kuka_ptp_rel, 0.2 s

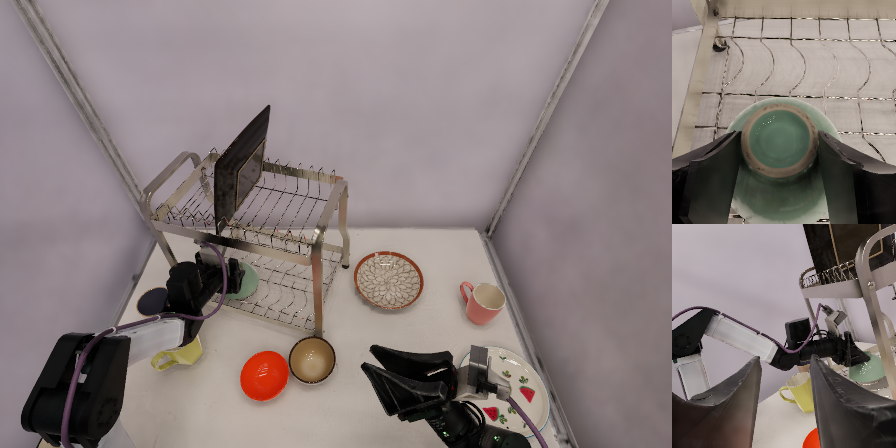R joints 43 22 15 40 -5 30, 159 -115 353, 56 64 53, 83 -41 -38, 34. L joints -6 104 51 40 8 2, 499 237 126, 94 -24 -26, -24 -97 0, 53. Camera -51 -56 877, 69 1 -72, 1 -100 0

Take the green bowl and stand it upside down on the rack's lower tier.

R: GRIP(34.1)
L: PTP_REL {A1 -0.04, A2 -0.01, A3 -0.14, A4 0.33, A5 -0.09, A6 0.09}
L: GRIP(11.7)
